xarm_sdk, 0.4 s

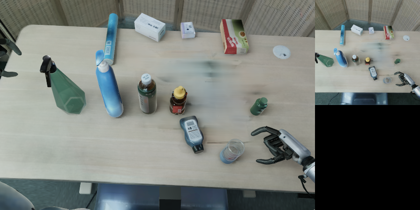R 276 -275 94, -7 100 -1, 100 7 0, 77, tips -47 77 126, -59 142 132, -60 81 85, -71 68 75, -75 71 47. L 430 472 258, 17 -68 -71, 99 10 14, 59, tips -10 83 127, 3 135 140, 8 93 80, 28 73 79, 50 83 86. Camera 13 23 848, 46 3 -89, 7 -100 0
right.set_servo_cartesian([275.9, -274.7, 94.3, 155.9, -89.6, 118.0])
right.set_gripper_position(638)
right.move_thumb(-46.9, 76.7, 125.5)
right.move_index(-59.4, 141.9, 132.4)
right.move_middle(-59.8, 80.9, 84.8)
right.move_ring(-70.6, 68.2, 75.4)
right.move_little(-74.7, 71.2, 46.7)
left.set_servo_cartesian([430.2, 472.2, 258.2, 169.1, 43.4, 88.6])
left.set_gripper_position(506)
left.move_thumb(-10.0, 83.2, 127.2)
left.move_index(2.9, 134.5, 139.6)
left.move_middle(7.7, 93.1, 79.7)
left.move_ring(27.7, 73.1, 79.1)
left.move_little(49.5, 83.3, 85.7)

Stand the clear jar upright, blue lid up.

right.set_servo_cartesian([271.1, -267.6, 94.2, 156.4, -89.7, 117.8])
right.set_gripper_position(697)
right.move_thumb(-46.8, 76.8, 125.4)
right.move_index(-59.4, 141.7, 132.4)
left.set_servo_cartesian([430.3, 472.2, 258.4, 169.1, 43.5, 88.6])
left.set_gripper_position(552)
left.move_index(3.0, 134.2, 139.6)
left.move_middle(7.7, 93.1, 79.6)
